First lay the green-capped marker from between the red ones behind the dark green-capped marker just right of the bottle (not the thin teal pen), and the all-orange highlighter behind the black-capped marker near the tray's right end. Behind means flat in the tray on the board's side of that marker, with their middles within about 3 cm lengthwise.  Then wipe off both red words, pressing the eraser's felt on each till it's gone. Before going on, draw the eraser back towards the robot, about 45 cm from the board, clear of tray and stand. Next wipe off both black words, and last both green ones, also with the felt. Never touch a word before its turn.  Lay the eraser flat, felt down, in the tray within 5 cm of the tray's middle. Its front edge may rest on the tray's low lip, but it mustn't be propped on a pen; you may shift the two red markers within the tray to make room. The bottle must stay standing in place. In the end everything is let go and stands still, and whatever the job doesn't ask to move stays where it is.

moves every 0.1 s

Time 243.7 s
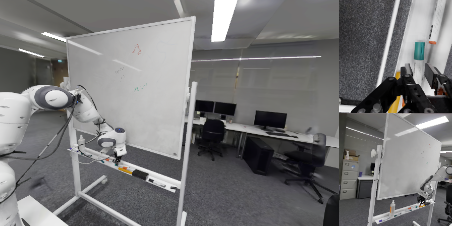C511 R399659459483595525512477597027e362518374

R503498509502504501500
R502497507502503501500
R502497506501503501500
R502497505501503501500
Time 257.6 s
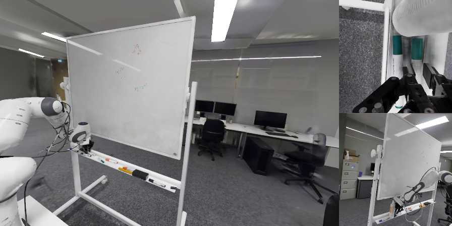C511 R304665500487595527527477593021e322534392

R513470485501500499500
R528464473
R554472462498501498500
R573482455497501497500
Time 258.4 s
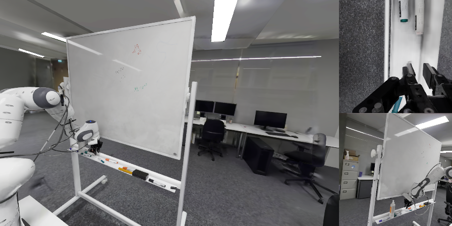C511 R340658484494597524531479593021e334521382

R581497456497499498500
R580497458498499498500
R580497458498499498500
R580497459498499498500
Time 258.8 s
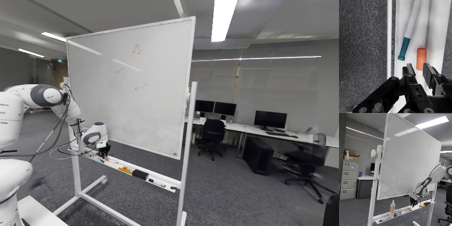C511 R366658472499598521532481593021e342518378

R580497460498499498500
R580497461498499499500
R580497461497499499500
R579498462497499499500
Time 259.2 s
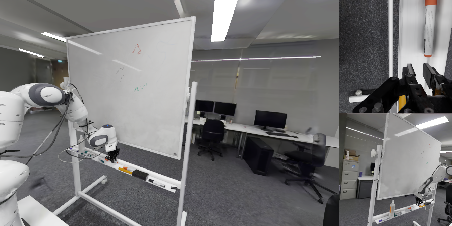C511 R393658460503598519533481592021e350517376

R576498463497499499500
R574499465497499499500
R564500471497499500500
R555501477497498500500
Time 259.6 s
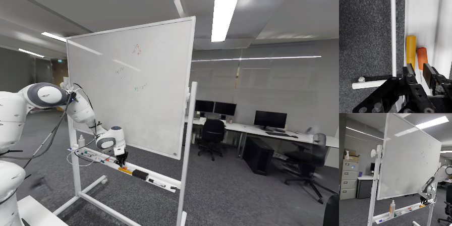C511 R413658450506598516535482592021e356517374

R540501487498497501500
R529503494498497501500
R517504500499497501500
R509504504499497501500
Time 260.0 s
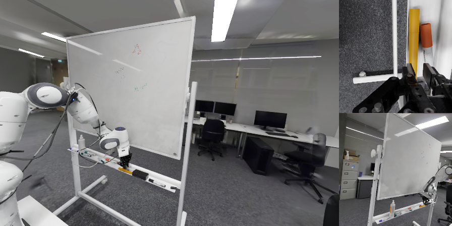C511 R423657445507599515535483592021e359517374

R505504505499497501500
R505504505499497501500
R505504505499497501500
R505503505499497501500
R504503505499497501500
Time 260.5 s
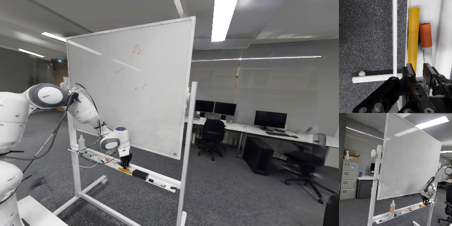C511 R424658445506599515534484593021e359517375

R503503503
R502502502
hold
hold
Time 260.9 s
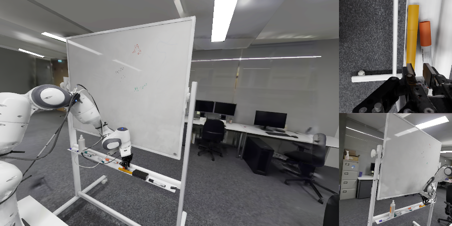C511 R425659446506599514532485593021e360518376

R498499500
R498499500
R498499499
R499498499
R499498499
R499498499
R499498499
R499498499
R497507500496501502500
R496513500492501503500
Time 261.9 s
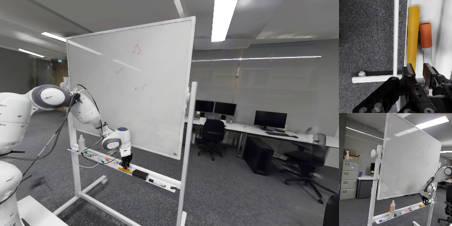C511 R423659446504599513532486594021e360519376

R497514501492501503500
R502517503493501501500
R505519504495501499500
R505520504496501499500
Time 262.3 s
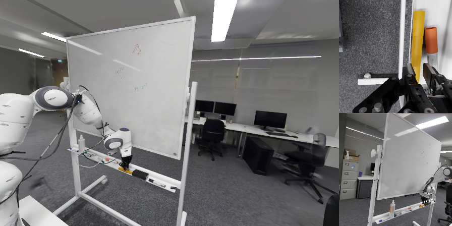C511 R422662446501600509532491594021e361520378

R505517503497501498500
R504515504
R503513505
R503512506
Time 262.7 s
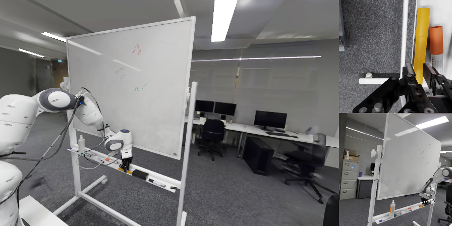C511 R423665445501600507532493594021e361522380

R503512506
R503512506
R504512506
R504510506
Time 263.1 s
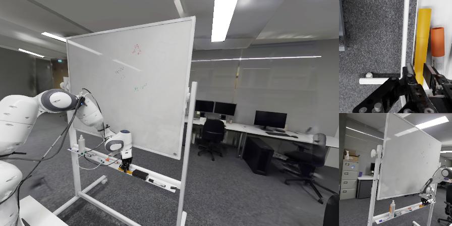C511 R423666445501600506532494595021e362523381

R504509505
R504509505
R504509504
R504508504
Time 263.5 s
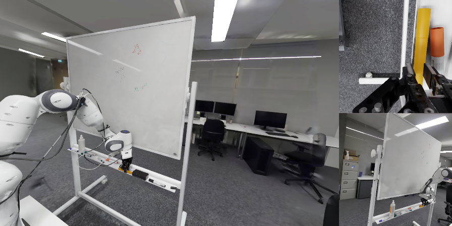C511 R423667446501600506532494595021e362523382

R503508504
R502506502
R501504501
hold
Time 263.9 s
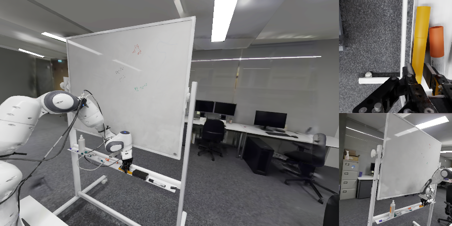C511 R423669447502600506533493594021e362525383

hold
R500501501500500500478
R500501501500500500478
R500501501500500500481
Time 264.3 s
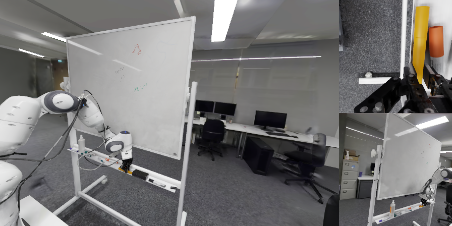C511 R424669447502600506533493594018e362524383

R500501501500500500482
R500501501500500500482
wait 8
R500488499501499499490
R499474498502499499490
R498457496504499498490
R496441493505499498490
R509436485506499498490
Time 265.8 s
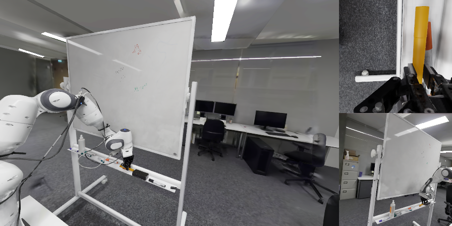C511 R426662449505599510533489594018e361522381

R519438476506500499490
R543455466506500500490
R562472461507498500490
R577485459507498500490
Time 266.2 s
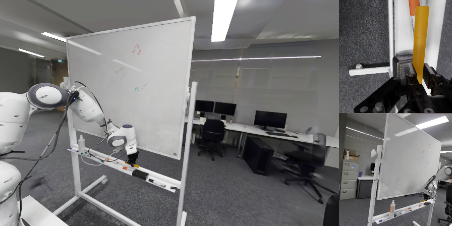C511 R441651442509598517535481592018e364518373

R585492464508498499490
R588496472509498499490
R589499478509497499490
R587504482509497499490
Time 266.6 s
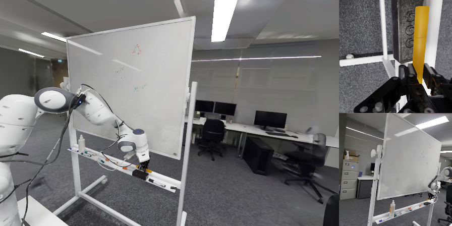C511 R465650432512596524536473590018e374521372

R587506484509497499490
R574513489507497499490
R563518494505497500490
R543517500503496500490
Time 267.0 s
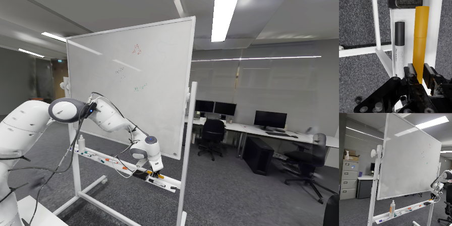C511 R490656425514594530535467587018e389531373

R529513504503496500490
R516503506502496501490
R508495506502497501490
R504489504502497501490
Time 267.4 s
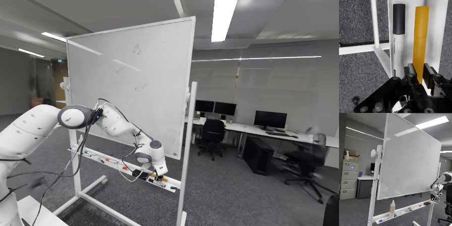C511 R495661426514594530535467588018e394538374

R501486502502497501490
R500487501502498501490
R499487500502498501490
R499489499
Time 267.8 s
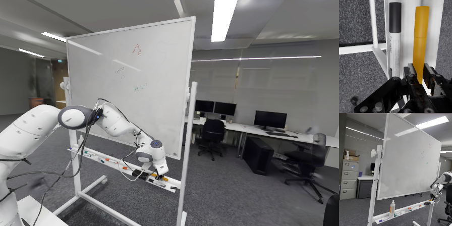C511 R496660427513594531534466588018e394538374

R498490498
R496492499
R496495500
R495498500
